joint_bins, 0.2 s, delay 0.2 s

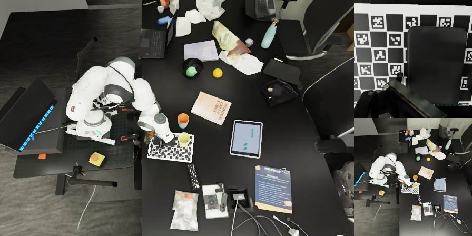R joints -12 36 1 -145 9 181 -10, 400 -88 12, -1 1 -100, 17 98 1, 88. Camera 461 -681 1495, 3 46 -89, 100 -7 0

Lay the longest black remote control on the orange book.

141 101 114 121 130 108 146 254
